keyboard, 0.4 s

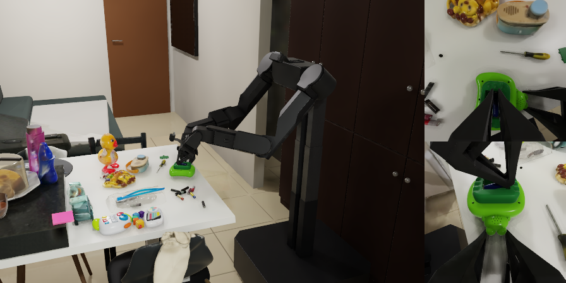R -133 803 1862, -9 59 -80, -99 1 12, 35. L -159 752 1783, -55 84 1, 2 0 100, 9. Camera 820, 0 34 94, 100 0 0

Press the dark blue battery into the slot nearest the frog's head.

R> x13 L> d1 f1 x9
